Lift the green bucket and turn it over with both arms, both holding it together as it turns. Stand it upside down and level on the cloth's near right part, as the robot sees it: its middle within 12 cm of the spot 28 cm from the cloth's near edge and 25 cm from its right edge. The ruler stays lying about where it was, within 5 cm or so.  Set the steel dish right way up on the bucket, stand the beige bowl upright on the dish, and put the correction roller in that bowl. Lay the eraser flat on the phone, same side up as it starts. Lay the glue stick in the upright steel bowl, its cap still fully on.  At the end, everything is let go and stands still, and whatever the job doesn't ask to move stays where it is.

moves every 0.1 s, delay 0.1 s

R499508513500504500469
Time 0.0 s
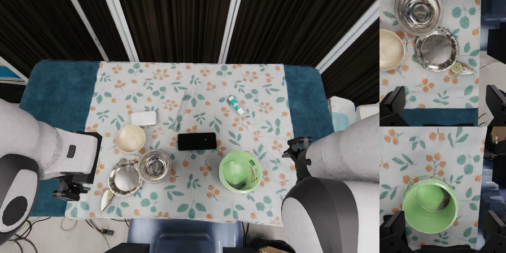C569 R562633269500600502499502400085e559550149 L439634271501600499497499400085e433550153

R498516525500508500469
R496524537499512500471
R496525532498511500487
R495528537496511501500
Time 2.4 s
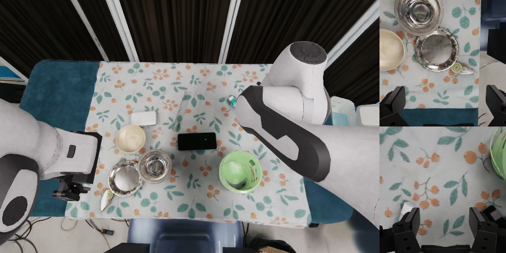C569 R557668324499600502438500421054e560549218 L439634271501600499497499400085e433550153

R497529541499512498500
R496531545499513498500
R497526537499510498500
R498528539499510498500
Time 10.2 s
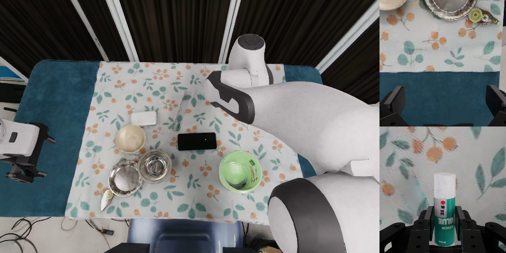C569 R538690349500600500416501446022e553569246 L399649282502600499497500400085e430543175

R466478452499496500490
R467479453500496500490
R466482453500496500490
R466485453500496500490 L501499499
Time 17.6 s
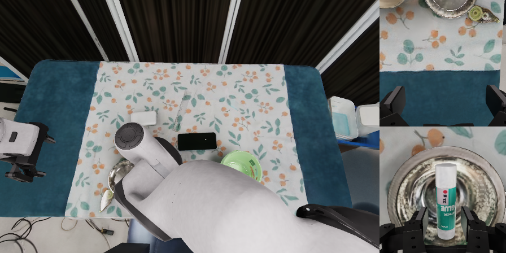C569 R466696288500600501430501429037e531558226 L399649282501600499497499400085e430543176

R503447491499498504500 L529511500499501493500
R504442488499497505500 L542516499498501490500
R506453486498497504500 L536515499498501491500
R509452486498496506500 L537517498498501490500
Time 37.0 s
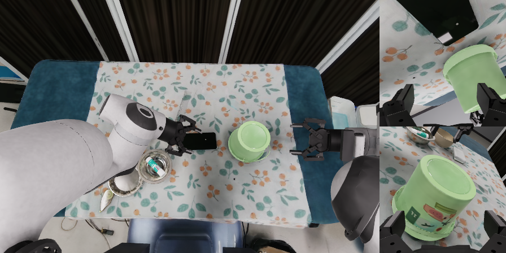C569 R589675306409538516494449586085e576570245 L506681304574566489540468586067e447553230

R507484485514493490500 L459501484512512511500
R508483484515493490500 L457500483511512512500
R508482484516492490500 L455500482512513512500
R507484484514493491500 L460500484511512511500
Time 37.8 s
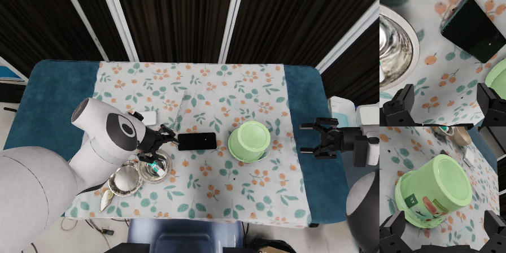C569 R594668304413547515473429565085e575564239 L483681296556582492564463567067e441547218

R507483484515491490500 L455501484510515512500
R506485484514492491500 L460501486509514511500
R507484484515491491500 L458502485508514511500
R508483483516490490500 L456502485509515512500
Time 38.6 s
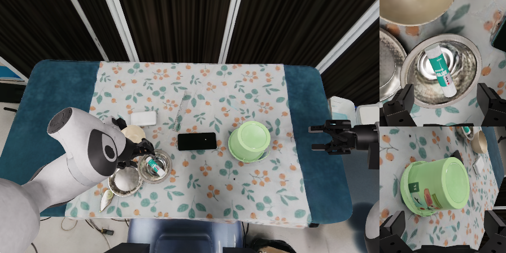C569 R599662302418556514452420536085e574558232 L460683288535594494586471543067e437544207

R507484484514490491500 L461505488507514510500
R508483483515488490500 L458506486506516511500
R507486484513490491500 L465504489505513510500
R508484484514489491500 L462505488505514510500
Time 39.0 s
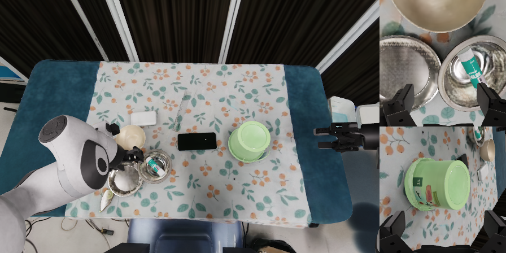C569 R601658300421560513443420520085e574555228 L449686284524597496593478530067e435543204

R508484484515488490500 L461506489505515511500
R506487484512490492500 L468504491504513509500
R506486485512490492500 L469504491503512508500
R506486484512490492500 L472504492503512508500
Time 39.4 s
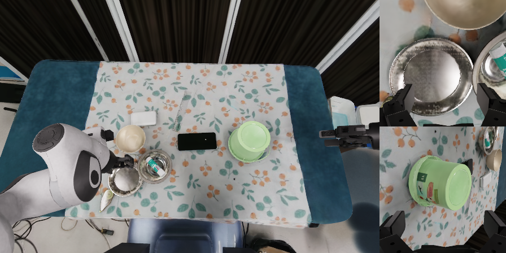C569 R604655299424564513436423503085e574553225 L439688281514599497597487519067e434543202

R507487485511490492500 L472504493503511508500
R505489485509492493500 L478503495503509506500
R504490486508493494500 L480502496502508505500
R504492486507494494500 L483501497502508505500
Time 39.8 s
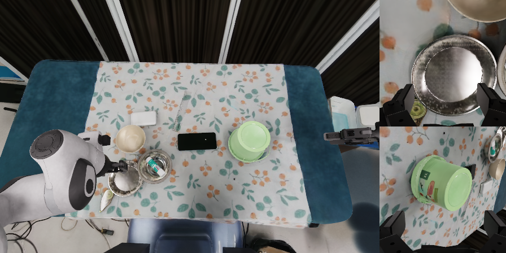C569 R605652298426567512432427490085e574552222 L433690278507600498599493511067e433543201

R504493486507494495500 L483500498502507504500
R504493486506495495500 L484500498502506504500
R504493486506495495500 L485500498502506504500
R504493486506495495500 L485500498501506504500
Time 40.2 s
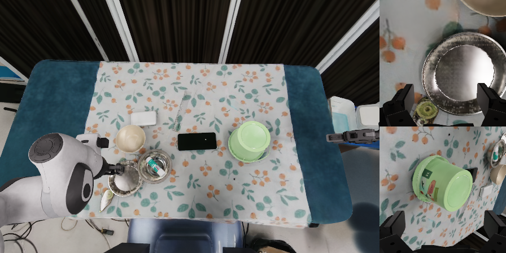C569 R606651298428568512431430483085e574551220 L430690277504600499600496506067e433542201

R503492487506495495500 L485500498501506504500
R502493487505496496500 L488500499501505503500
R501495488503497497500 L491499500501504502500
R501496488502498497500 L493499501501503502500
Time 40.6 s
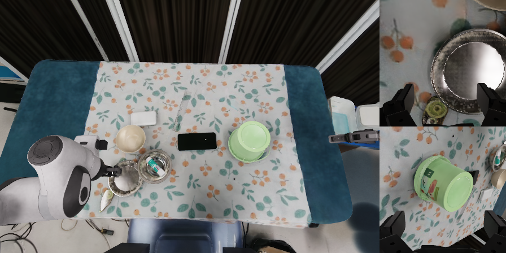C569 R607650298429569512430432477085e574550219 L427691276501600499600499503067e432542201

R501498488502499498500 L494498501501503501500
R501498488 L494498502501502501500
R500497489 L494498502
R500496492 L495498501
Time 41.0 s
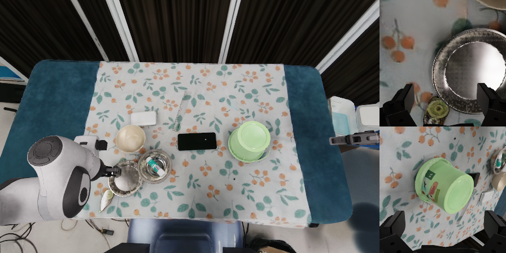C569 R608650296430570512429434475085e574550217 L426691276501600499600499502067e432542201

R499496496 L497499501
R499498499
hold
R501502502
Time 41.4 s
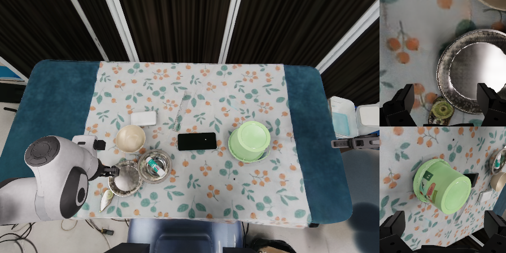C569 R607648294430570513429434474085e574548214 L425691277500600500600500501067e432542201

R501503502
R502503502
R502503502
R503502501
R502502501
R502502501
R502502501
R502502501
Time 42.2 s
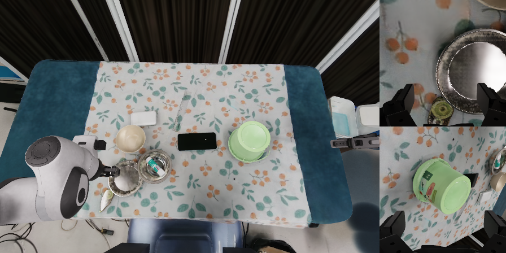C569 R607648294430570513429434474085e574548213 L425691277500600500600500500067e432542201

R502502501
R502502502
R502500502
R502499502
R502498502
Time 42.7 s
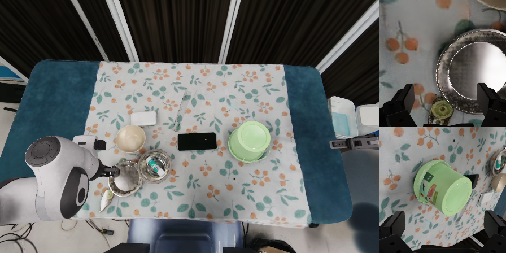C569 R607649294430570513429434475085e574548214 L425691277500600500600500500067e432542201

R502498502
hold
hold
hold
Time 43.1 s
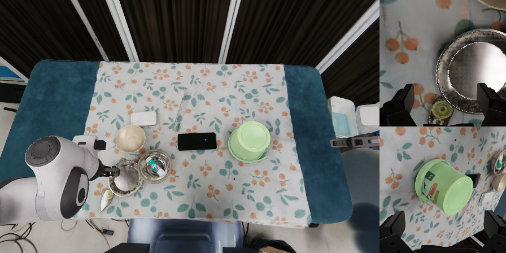C569 R608649295431571513429435474085e574548215 L425691277500600500600500500067e432542201

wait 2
R498499500
R498499500
R498499500 L499514501
L499528501
L499539501
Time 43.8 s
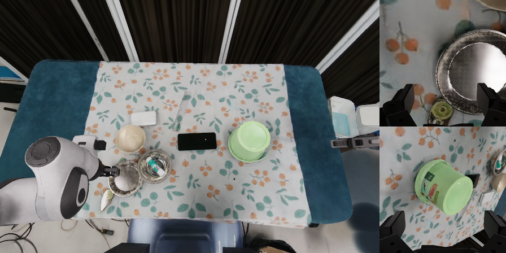C569 R608649294430571513429434475085e574548215 L425691277500600501600500500067e432543202

L498546502
L498543502
L498537503497502501500
L499526505
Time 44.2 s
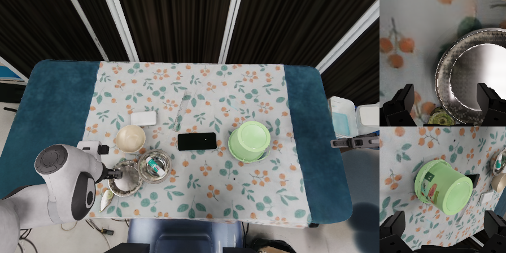C569 R608649294430570513429434475085e574548215 L425700276500600502600500502067e433545211

L500517507
L501511506
L502508505
L502507504
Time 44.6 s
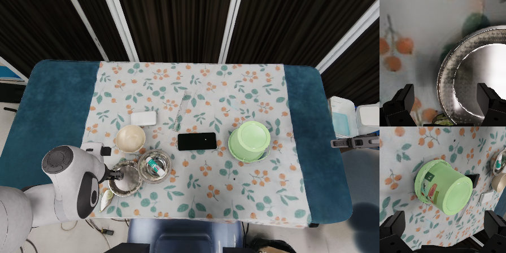C569 R608649294430570513429434475085e574548215 L425704276499600500600501501067e433546217

L502507503
L502507503
L502507503
L502508503
L502508503
L501508503499501499460
L500507503499500500460
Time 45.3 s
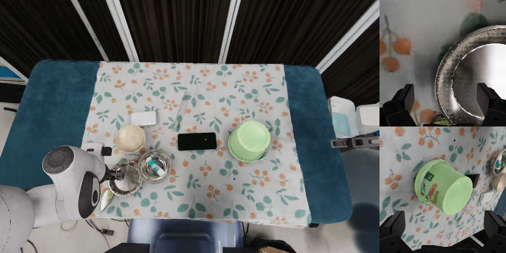C569 R608649294430570513429434475085e574548215 L425704276500600500600500500067e433547218

L498505503500500500460
L497502502500499500460
L497500501500499500465
L498498500500500500474
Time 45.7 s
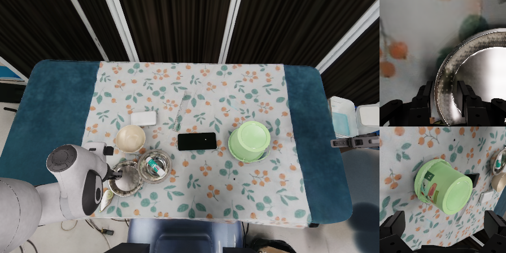C569 R607649294430570513429434475085e574549215 L425706277500600500600500500022e434548221

L500496498500500500483
L500497498500500500483
L500497497500500500483
L500497498
L495488498500500498490
L489480498500500497490
L479460497500499492490
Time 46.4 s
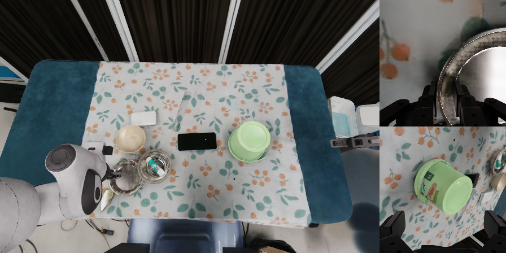C569 R607649295430570513429434475085e574549215 L424706277500600500600500499017e433547219

L470442496500499487490
L473425495500499485485
L480413494502500486488
L492430493502500490491
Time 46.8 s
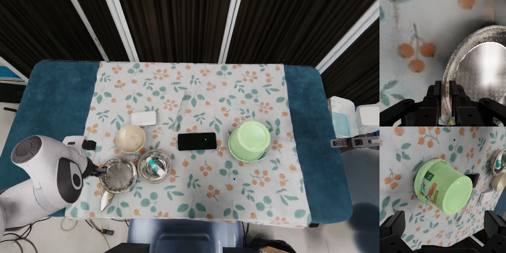C569 R607649295430570513429434475085e574549215 L416695278510599498599490500008e431544210

L503430492502500491493
L509431490501501492494
L521431493500501491494
L530429497501501490494
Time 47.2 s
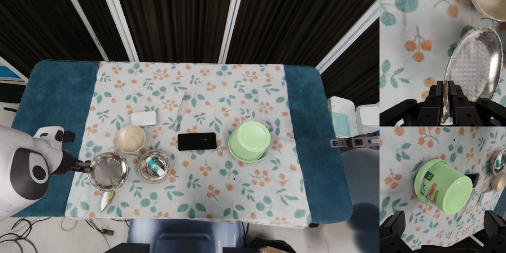C569 R607649295430570513429434475085e574549215 L416676279520598499598480500006e431542191

L540445499501500491494
L550462501500498492494
L556477502499498493494
L544488498498498495494
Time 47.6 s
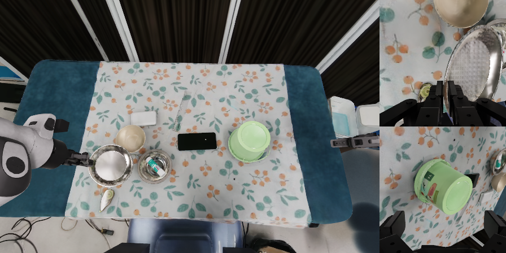C569 R607649295430570513429434475085e574549215 L424661282528596501596472498006e433542181

L543492499498498495494
L543493500498498495494
L548494503499498494494
L538495501498498496494
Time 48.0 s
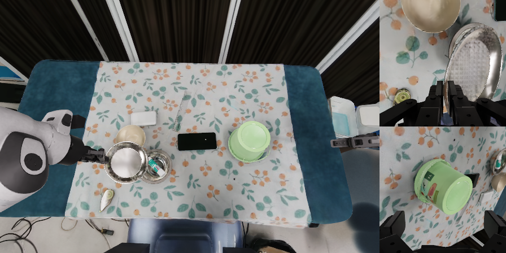C569 R607649294430570513429434475085e574549215 L437660284533594501594467498006e433542181

L539496504498498496494
L540497506498498496494
L546497509499498495494
L537499506499498497494
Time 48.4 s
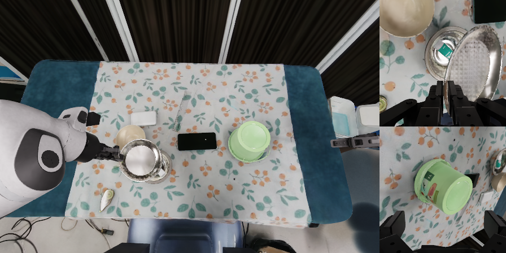C569 R607649294430570513429434475085e574549215 L450659286538592501592462498006e433542182

L539499507498498497494
L541499507498497496494
L546497509498497495494
L536498506498498497494
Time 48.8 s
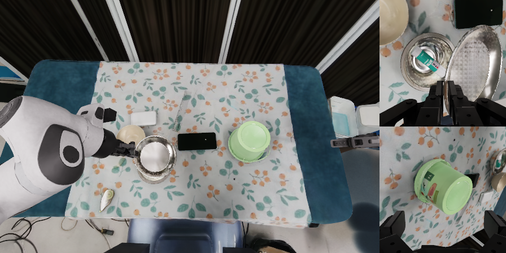C569 R607649294430570513429434475085e574549215 L459659288542591501591458498006e434542185

L538498507498498497494
L540498508498498496494
L546497510498498495494
L536497506498498497494
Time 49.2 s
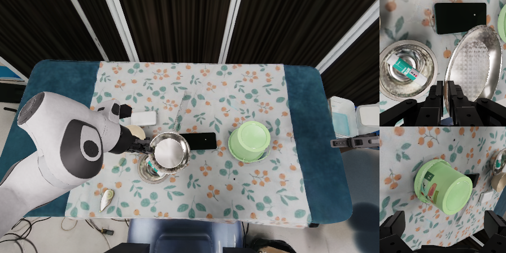C569 R607649294430570513429434475085e574548215 L470659291545589500589455498006e435542190

L538498507498498497494
L540497508498498496494
L546496509499498495494
L536496506499498497494
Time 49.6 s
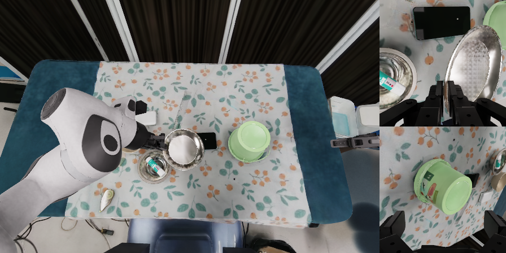C569 R607649294430570513429434475085e574548215 L483659295550587500587450498006e437542195

L538497507499498497494
L540496508498498496494
L546496510498498495494
L537496507498498496494
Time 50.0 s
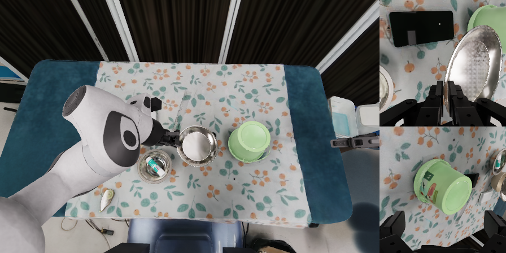C569 R607649294430570513429434475085e574548214 L492660297553585500585447498006e439542200

L539497508499498496494
L541497508499498496494
L546495510499498496494
L536495507499499497494
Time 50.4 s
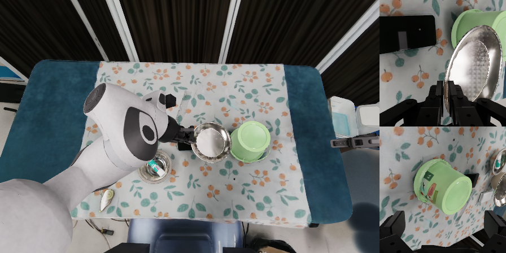C569 R607649294430570513429434475085e574548214 L504660300556583500583444499006e442543205

L538497508499499496494
L540499509498498496494
L546500510499498495494
L537500507499499497494
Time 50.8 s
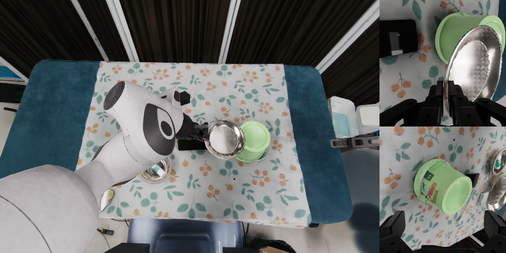C569 R607649294430570513429434475085e574548214 L514661303560580500580440499006e445545211

L538503508499500496494
L539505509499500496494
L541506511500499495494
L535504509501500496494
